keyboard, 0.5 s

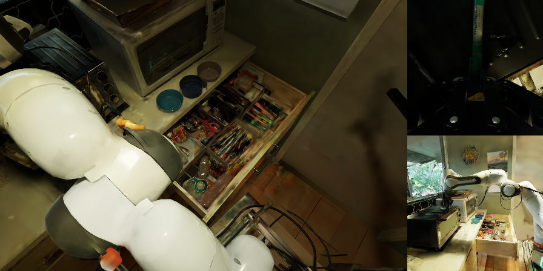R -504 526 471, -8 98 19, 94 1 35, 19. Camera 1027, -1 87 49, 100 1 0

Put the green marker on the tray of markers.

> r1 s1 x19
